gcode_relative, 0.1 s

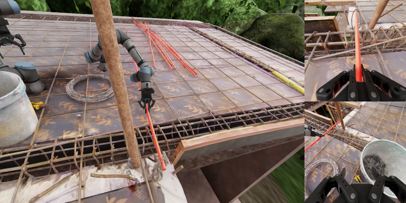R 371 -404 426, 49 2 -87, 0 -100 -2, 88. L 884 133 65, 52 -35 -78, -56 -83 0, 21. Camera 1401 -472 796, -49 61 -62, 72 68 10

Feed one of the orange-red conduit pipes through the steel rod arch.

T2 G91 G1 X4.8 Y-3.7 Z-0.1 A0.0 B0.0 C0.0 S0.0
